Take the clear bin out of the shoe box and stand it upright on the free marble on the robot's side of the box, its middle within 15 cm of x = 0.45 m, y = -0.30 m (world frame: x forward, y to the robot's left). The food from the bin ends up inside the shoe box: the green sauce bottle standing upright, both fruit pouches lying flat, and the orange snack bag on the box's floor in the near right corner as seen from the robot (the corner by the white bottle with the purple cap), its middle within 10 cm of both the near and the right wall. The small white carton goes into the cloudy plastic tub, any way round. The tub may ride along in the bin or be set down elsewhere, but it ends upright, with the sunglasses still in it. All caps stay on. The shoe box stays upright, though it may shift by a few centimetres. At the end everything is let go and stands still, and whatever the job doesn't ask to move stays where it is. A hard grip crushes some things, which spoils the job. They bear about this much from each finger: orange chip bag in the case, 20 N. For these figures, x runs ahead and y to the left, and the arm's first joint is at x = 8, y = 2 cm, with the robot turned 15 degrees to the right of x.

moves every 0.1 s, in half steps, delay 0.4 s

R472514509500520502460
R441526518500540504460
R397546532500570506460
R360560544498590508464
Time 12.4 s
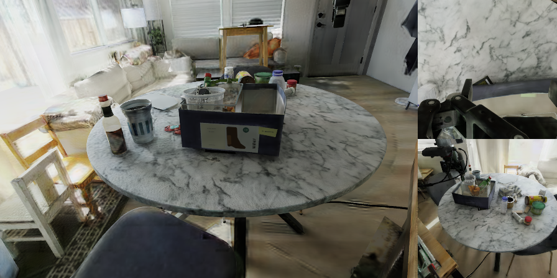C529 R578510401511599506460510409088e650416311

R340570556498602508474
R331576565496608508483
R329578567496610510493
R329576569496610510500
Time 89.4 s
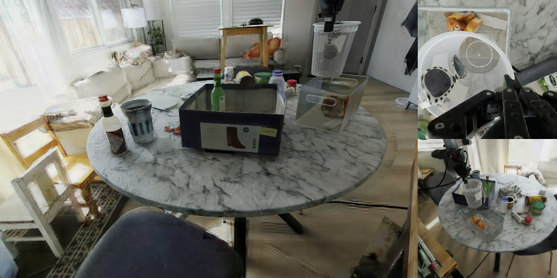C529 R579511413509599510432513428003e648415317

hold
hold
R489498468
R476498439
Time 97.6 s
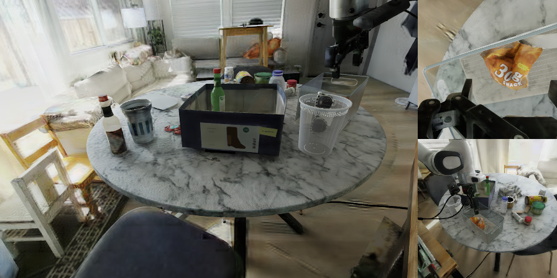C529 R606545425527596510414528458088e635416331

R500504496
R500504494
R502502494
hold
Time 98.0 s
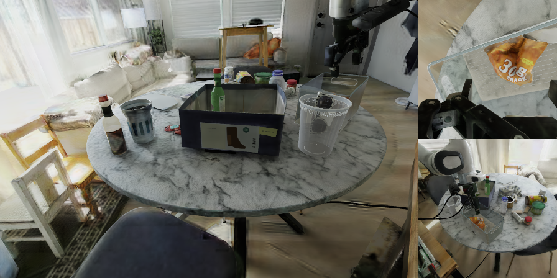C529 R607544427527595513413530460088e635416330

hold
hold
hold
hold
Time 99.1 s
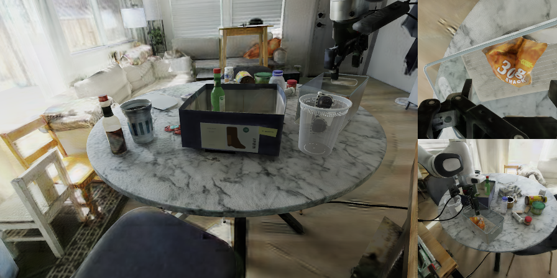C529 R607547426526596513413529460088e634416332

R509564516
R509560518
R509558518
R509556518
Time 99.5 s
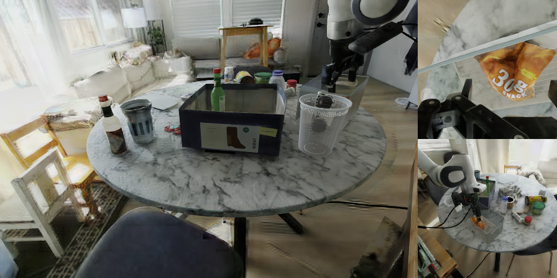C529 R607559427526596513413529459088e629418340

R511556518
R509540520
R507524520
R503512520
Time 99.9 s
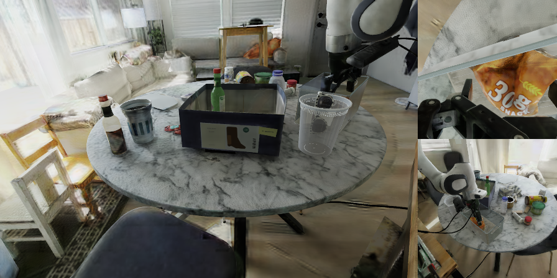C529 R608567427525596513413528459088e626421346

R503506520
R503506518
R503506516
R503506514
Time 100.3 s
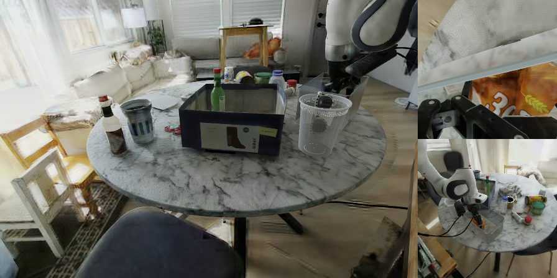C529 R609573427526596512413528459088e623423350

R502504510
R500502506
hold
hold
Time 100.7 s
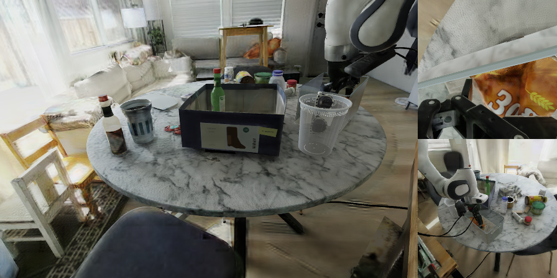C529 R609573428526596513413529460088e623423350

R498498496
R498498496
R500498496
R500498496
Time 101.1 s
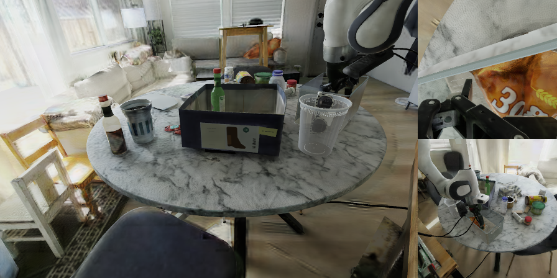C529 R610574430527596513413529460088e622424352

R502498496
R502498496
R502498496
R500498496498502498482
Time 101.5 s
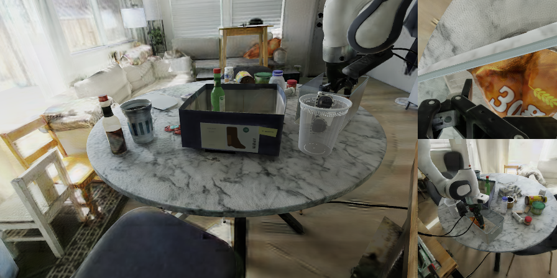C529 R609574430527596513413530460088e622424352

R500498496498502498482
R500498496498502500484
R500498498498500500494
hold
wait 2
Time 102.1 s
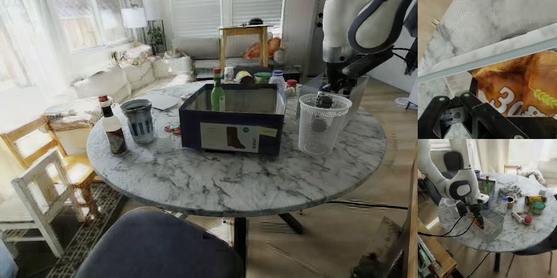C529 R609574430527595513413530460073e622424352

hold
hold
hold
hold
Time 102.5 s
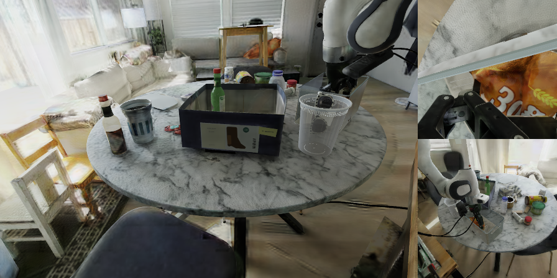C529 R609574429527595512413530460070e622424352

R498488502
R498478502
R498458502
R498440502
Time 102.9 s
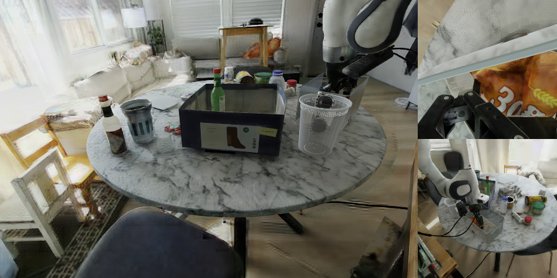C529 R610574429527595512413530460070e622424352

R498406504
R496380504
R496360504
R494352502
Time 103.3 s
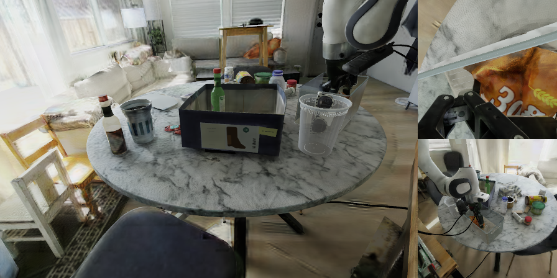C529 R609571430527596511413530460070e623423349

R494356500
R494360498
R494388500
R496412500
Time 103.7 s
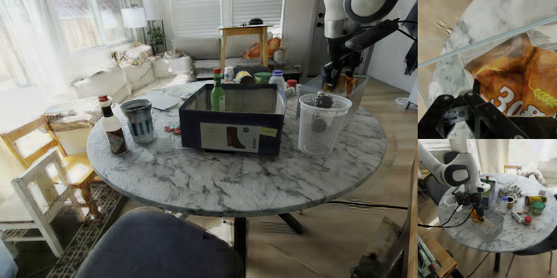C529 R608554431528595511413530460070e629418340

R498452502
R498480504
R498498506
R498506506
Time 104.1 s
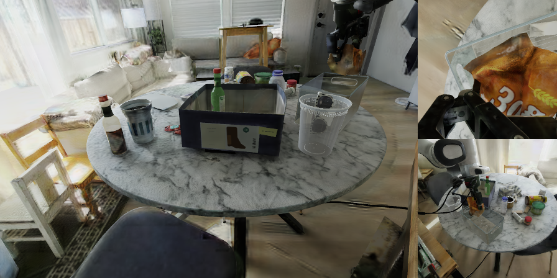C529 R608533431527596512413529460070e637416328

R498506506
R498506508
R498506508
R498506508
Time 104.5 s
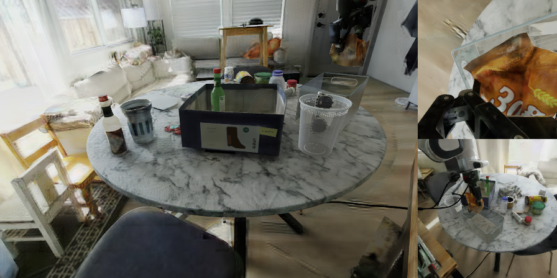C529 R608528430527596512413529460070e639415325

R500504508
R500502508
R500502506
R500500504
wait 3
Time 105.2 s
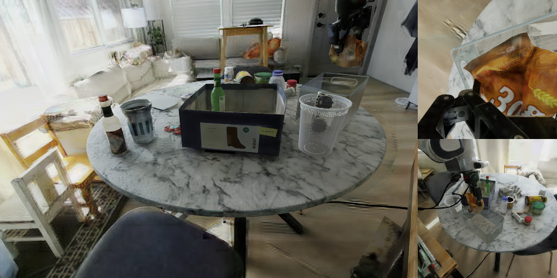C529 R607529431527596511413529459070e638415326

hold
R466500501
R434500501
R390502500
R360504500500500500500
R344506500
R342506500498500496500
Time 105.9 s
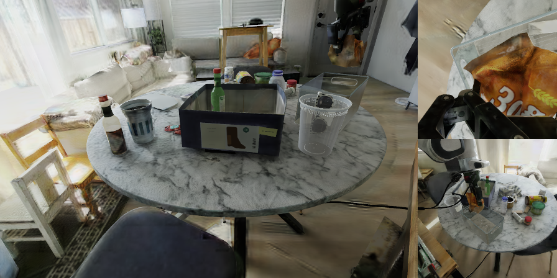C529 R606529431527596512414529459070e637415327

R344506502
R346504504
R346504506496502496500
R346504508
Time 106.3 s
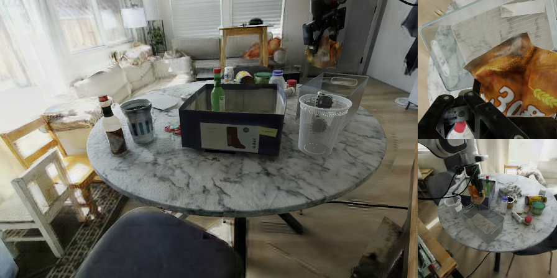C529 R588528431525596514414528458070e633416330

R352516508496500496500
R360526506
R402558506
R440586506496504496500
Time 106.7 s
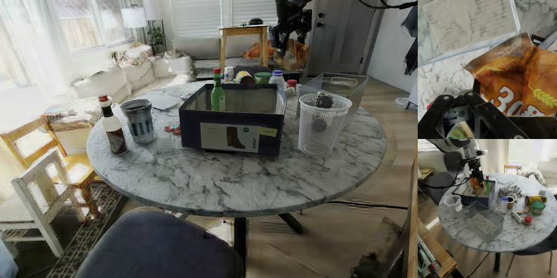C529 R561529430525596515415529457070e620420338

R474606507496504498500
R490614508
R496614508
R502614506
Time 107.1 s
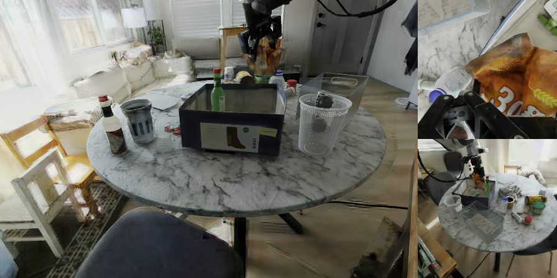C529 R542533430525596515416530455070e609426345

R506602504
R508592502
R508570502
R510552502
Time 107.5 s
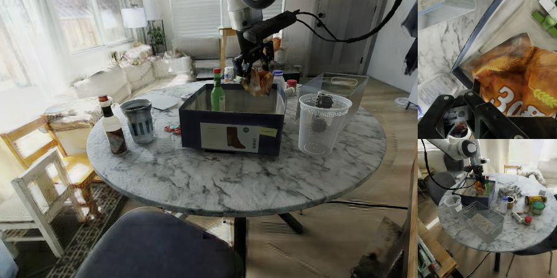C529 R539550431526596513416529455070e602432351

R510540502
R510534502
R510534502
R510536502
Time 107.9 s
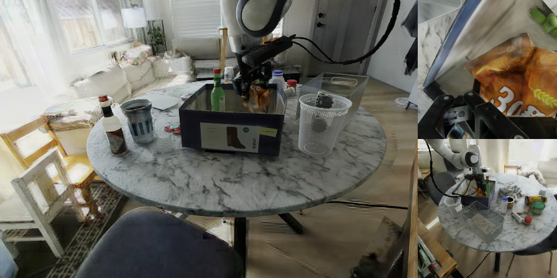C529 R539564431526596512415528455070e597437355

R510526502
R510516502
R510506502
R510500504
